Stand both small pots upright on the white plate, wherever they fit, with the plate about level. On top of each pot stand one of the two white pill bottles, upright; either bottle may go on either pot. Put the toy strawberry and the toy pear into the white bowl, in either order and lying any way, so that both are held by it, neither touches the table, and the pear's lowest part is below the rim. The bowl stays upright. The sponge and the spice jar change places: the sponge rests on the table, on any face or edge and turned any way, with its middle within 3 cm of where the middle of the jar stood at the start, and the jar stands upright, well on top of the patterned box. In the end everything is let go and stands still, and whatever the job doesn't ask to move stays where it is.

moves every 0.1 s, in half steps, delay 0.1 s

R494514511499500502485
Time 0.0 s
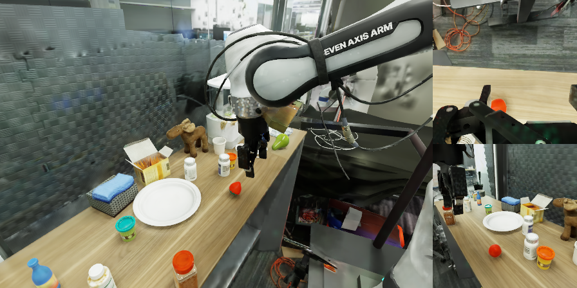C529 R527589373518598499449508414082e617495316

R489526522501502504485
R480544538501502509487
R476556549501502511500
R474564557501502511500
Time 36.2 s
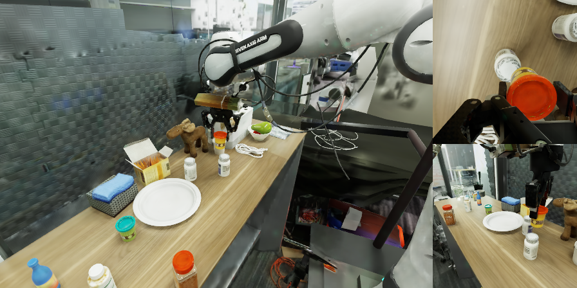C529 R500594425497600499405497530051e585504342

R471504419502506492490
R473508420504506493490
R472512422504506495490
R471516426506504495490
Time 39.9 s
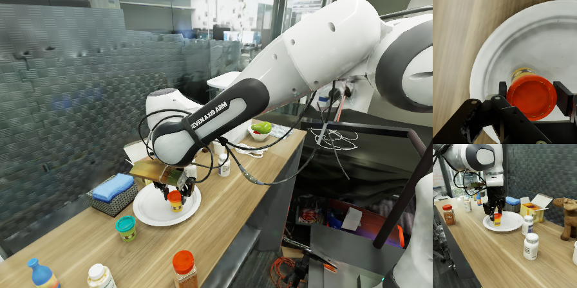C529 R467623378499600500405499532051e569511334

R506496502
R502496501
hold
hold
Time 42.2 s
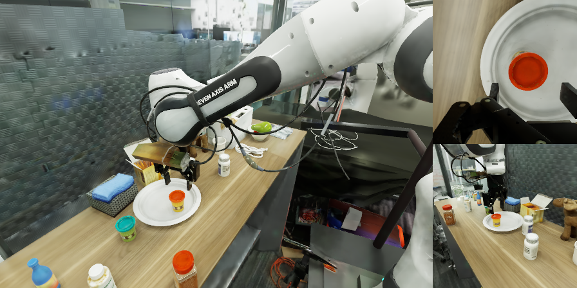C529 R471610382500600501406500533067e574507333

R558492567
R562504564
R562508562
R563508560
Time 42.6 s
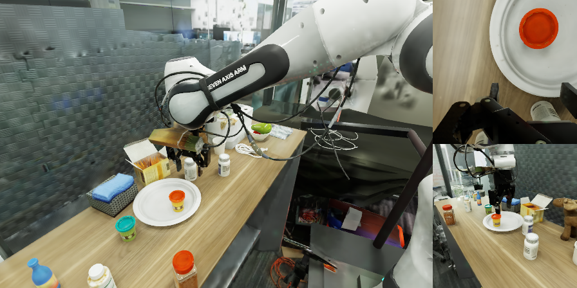C529 R478607393500600501406500533067e577506335

R563504560
R563504560
R561502559
R559504559
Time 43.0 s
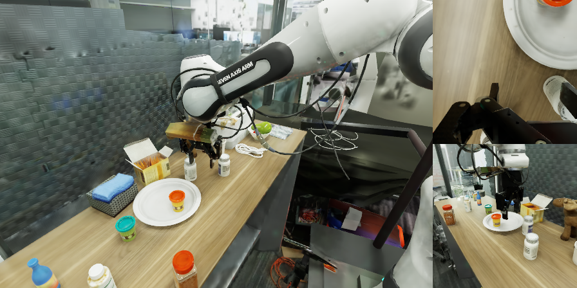C529 R487607404501600501406501533067e580505337

R559504559
R557504558
R553504552
R538506537
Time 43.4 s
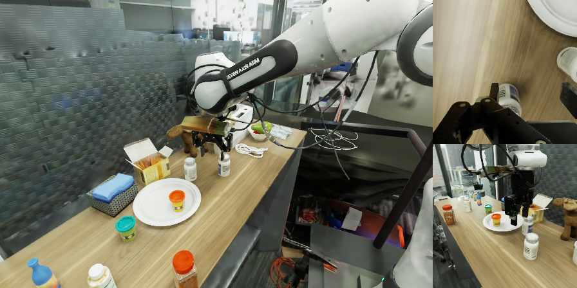C529 R496606414502600501406501533067e582505339

R531506529
R525506521
R521506519
R520506517
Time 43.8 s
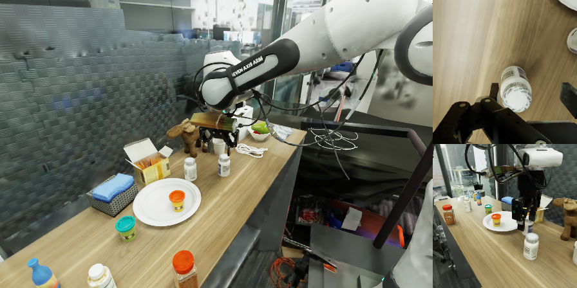C529 R502606420502600501406501533067e584504340

R513506511
R510506507
R508506507
R510506507
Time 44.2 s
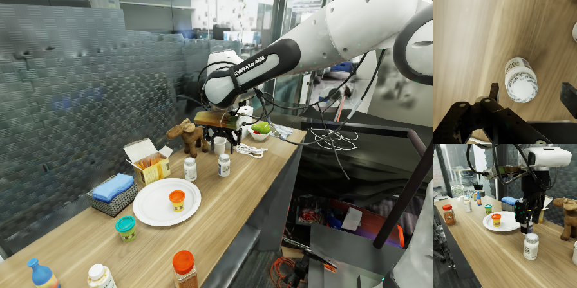C529 R504606423502600501406501533067e584504341

R510506509
R510506509
R505506506
R502508501
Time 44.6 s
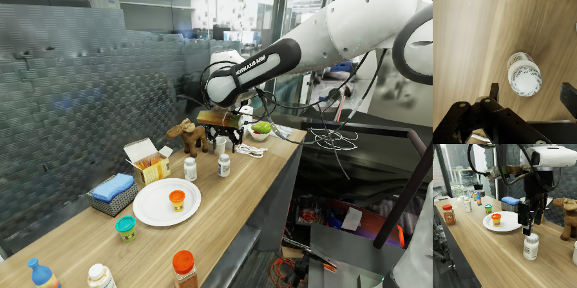C529 R506606425502600501406501533067e584504341

R499508497
R497508497
R497508497
R497508497
R499506497
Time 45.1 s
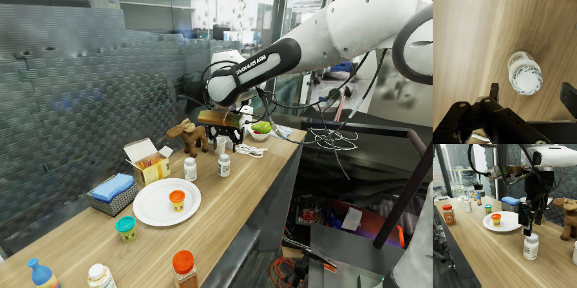C529 R506606425501600501405501533067e584504342

R498506499
R496504499
R496502501
R494502500
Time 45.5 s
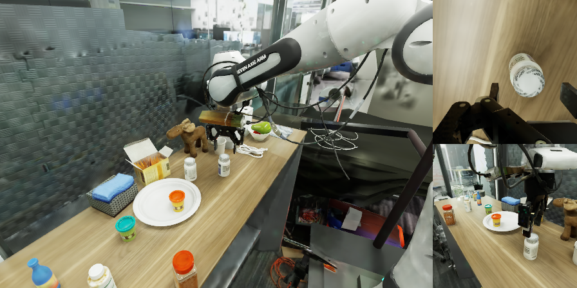C529 R507607425501600499405501532067e585504342

R496500501
hold
hold
hold
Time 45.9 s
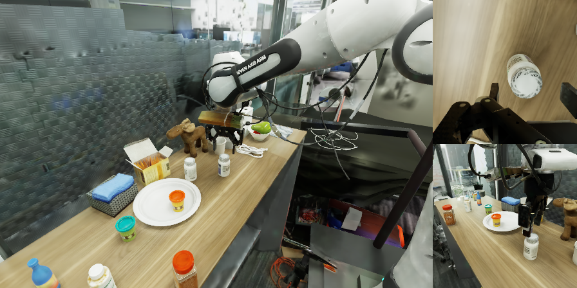C529 R506607425500600500405500532067e585504342

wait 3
R500514500
R502528501
R502528501
R499534502
R497534503
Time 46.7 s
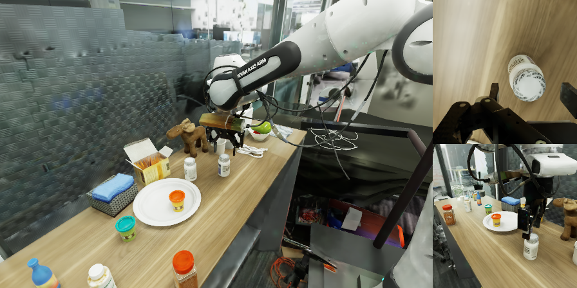C529 R507609424500600500405500532067e585505342

R494534505
R494534506
R494532506
R494530506
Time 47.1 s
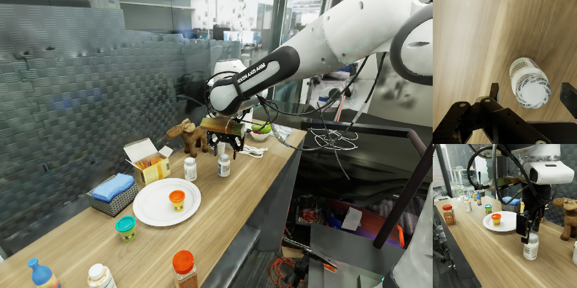C529 R507613424499600500405499532067e584505342

R494530506
R495528509
R495522509
R495516509
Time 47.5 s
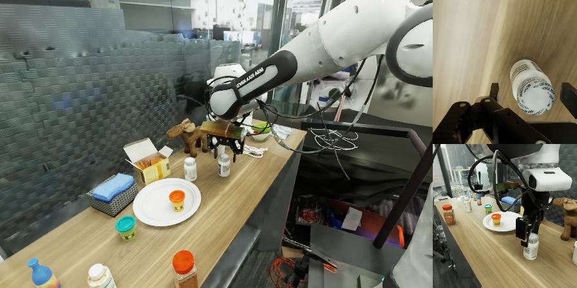C529 R507616424499600500405499532067e583505343

R493512508
R494510506
R494510506501498498460
R494508506501500498460
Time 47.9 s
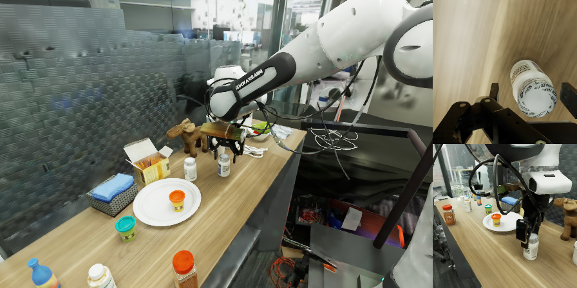C529 R507617424499600500405500532065e583506343

R494504506501500498460
R494500506500500500460
R496498505500500500460
R499498502500500500460
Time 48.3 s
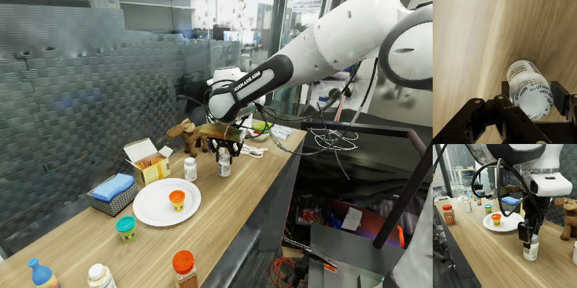C529 R506618425500600500405500532046e582506344

R500498500500500500460
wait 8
R501476498
R501454496
R490432480
R481418460
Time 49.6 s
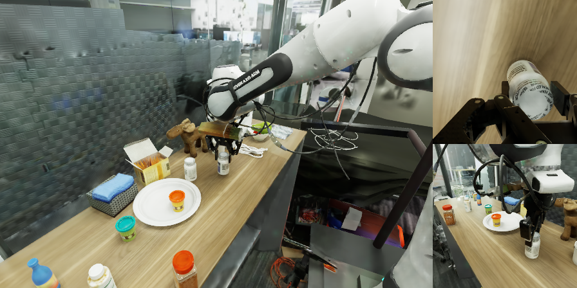C529 R505616426499600501405499532046e582506343

R469422440
R459434426
R456448421
R457456423500504494490
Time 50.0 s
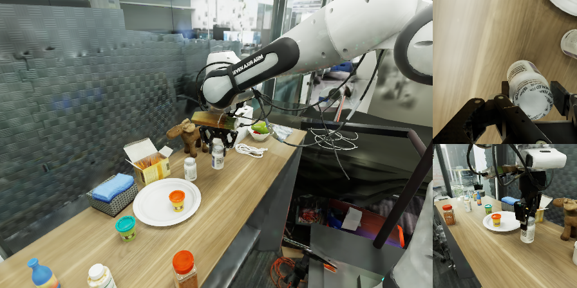C529 R499605419497600500405498530046e584504340

R460458428502504494490
R461458431502504492490
R462456433504504493490
R462454433504504493490
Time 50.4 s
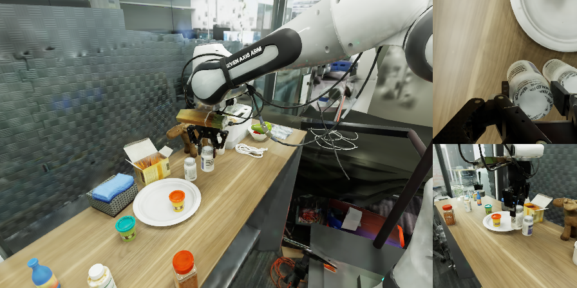C529 R490600408497600498405498530046e583504337

R462454433504504493490
R464454434504506493490
R464458436504506493490
R462464435504506493490
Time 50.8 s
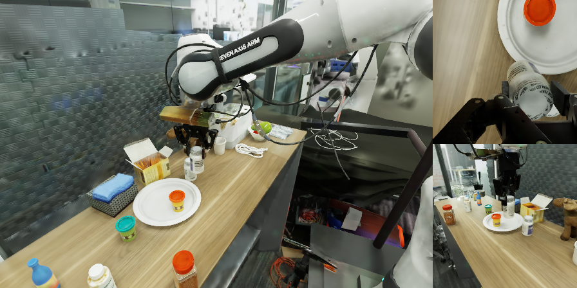C529 R482594397497600498405498530046e582503335

R460478435504504493490
R456490434506504494490
R457512438506504494490
R460528447506504494490
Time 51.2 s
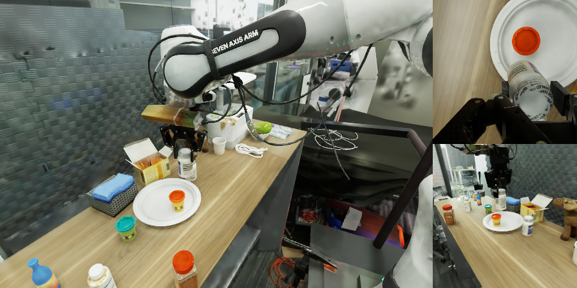C529 R474590386497600498405498530046e581504333

R469532465506506494490
R476538482506506495490
R481538494508506496490
R484538499507504498490
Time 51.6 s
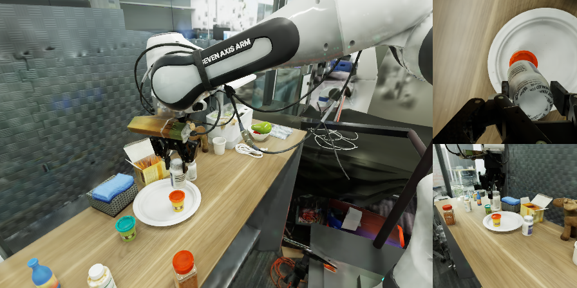C529 R470594379499600497405500530046e578505332

R485534500507504498490
R487526500507504498490
R491524501508504501490
R492522504508504501490
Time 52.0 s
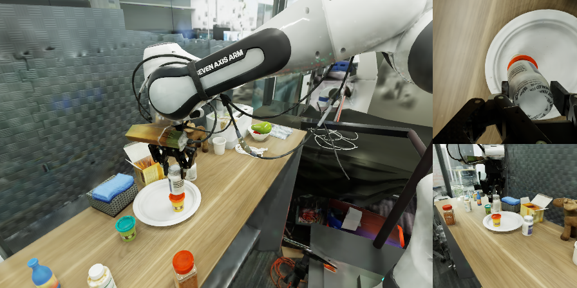C529 R469599378500600497405501530046e576506332

R497522503508504501490
R499526502507504498490
R501526503507504498490
R501522503506504500490
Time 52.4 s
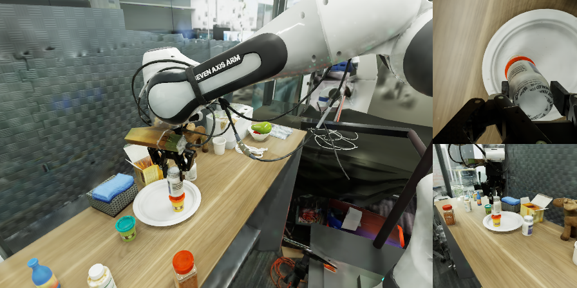C529 R468601378500600497405501530046e575506333

R501516503508504501490
R502512501506504500490
R502508501506504500490
R502506501506504500490
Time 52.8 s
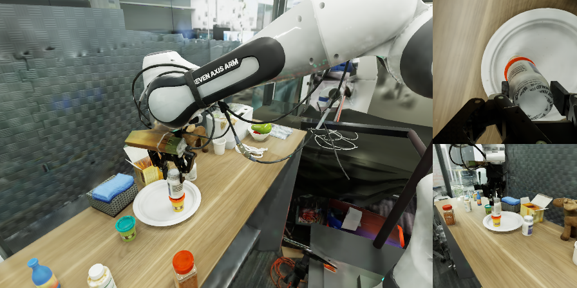C529 R468602378500600497405501530046e574507333

R502506501506504500490
R504506501506504500490
R504504499
R504500499
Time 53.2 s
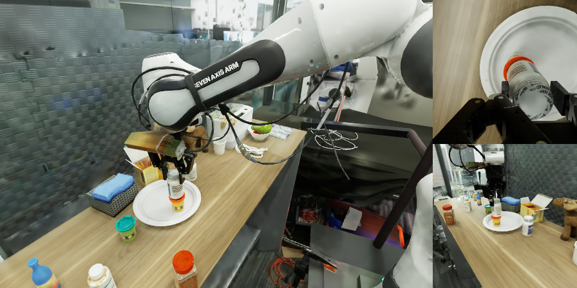C529 R467603378500600499405500532046e574507333

R504498499
R504496499
R504496499
R504496499
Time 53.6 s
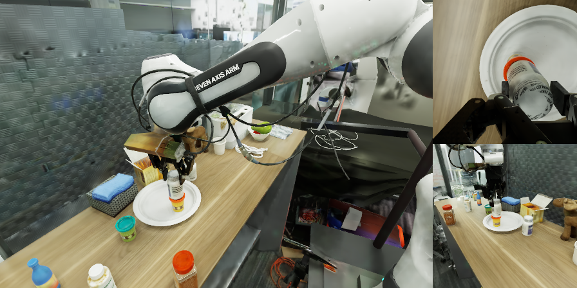C529 R467604378500600500405500532046e574507332

R504496501
hold
hold
hold
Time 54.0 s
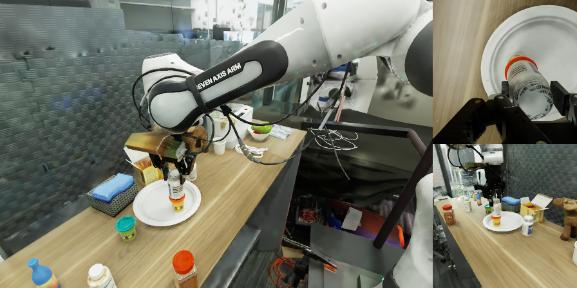C529 R468603378500600500405499532046e575506332

hold
hold
R499500502500500500517
R498500499500500500517
R498500499500498500517
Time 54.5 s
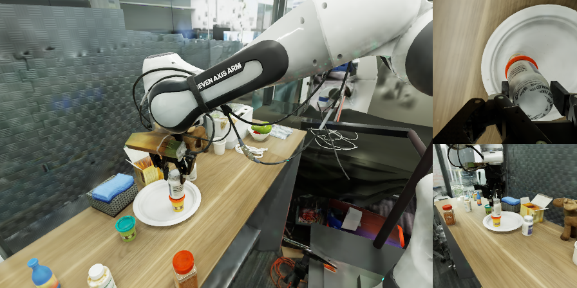C529 R468603378500600500405499532048e575506332

R498498499500498500512
R498478499
R498456499
R503428484501494498500
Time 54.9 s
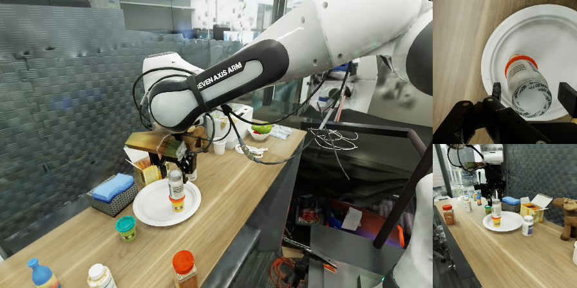C529 R468602379499600501405499532063e576506332

R508408467499488497500
R516416442497478495507
R522432423497470495507
R526462412497466495505
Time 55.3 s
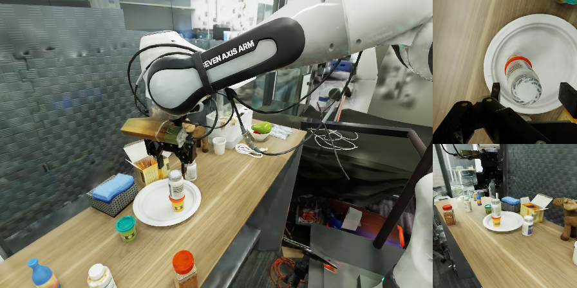C529 R468591374498600501404497527067e580504330

R532486407497464495500
R536508407498462493500
R539520410500462494500
R537526411499462496500
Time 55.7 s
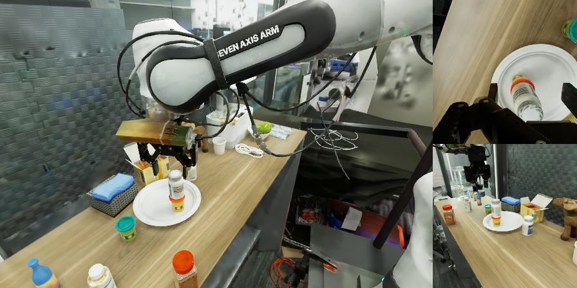C529 R470587361499600500401499511069e585501326

R534528412499462497500
R532528414500462500500
R529528415500462500500
R529528415500462500500
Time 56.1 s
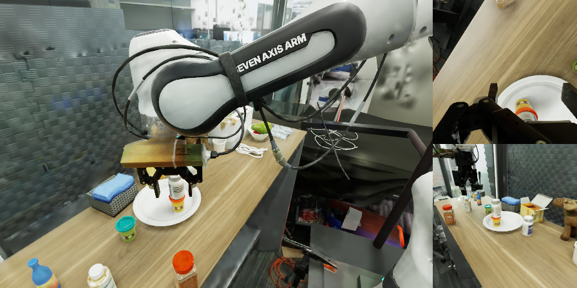C529 R474592347500600500400500493069e589499323

R529526415499462502500
R529526417499464502500
R527522422499466502500
R521516442499474502500
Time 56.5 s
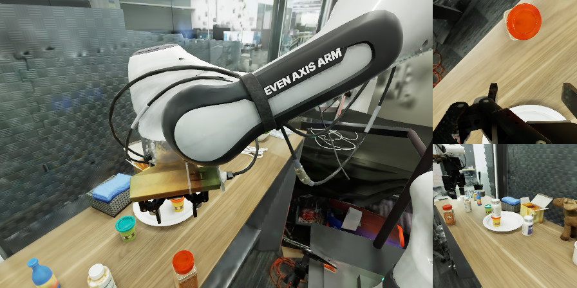C529 R478596334501600500403501476069e593498320

R516514450499476502500
R513512460500480500500
R512510464500482500500
R508508467498484499500
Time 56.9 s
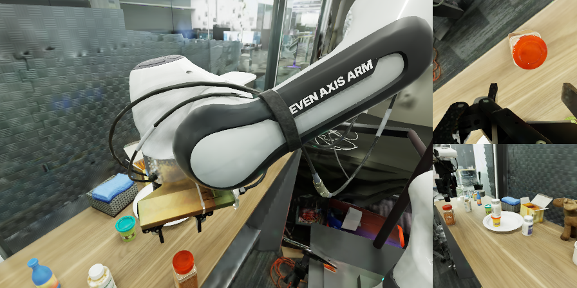C529 R481598326500600500406501466069e595497319

R506506475499486502500
R504504480499488502500
R504504480497490501500
R504504480497490501500
